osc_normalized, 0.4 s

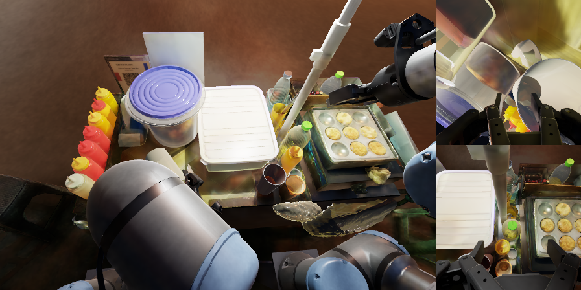R 379 -356 413, 48 0 -88, 2 -100 1, 88. L 341 77 91, 88 31 -35, -47 63 -63, 44. Camera 77 -6 758, 50 -7 -86, -8 -100 4

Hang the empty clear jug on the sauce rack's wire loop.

[0.000, 0.000, 0.000, 0.000, 0.000, 0.000, -1.00, 0.037, 0.007, -0.014, -0.008, 0.000, 0.008, 0.89]
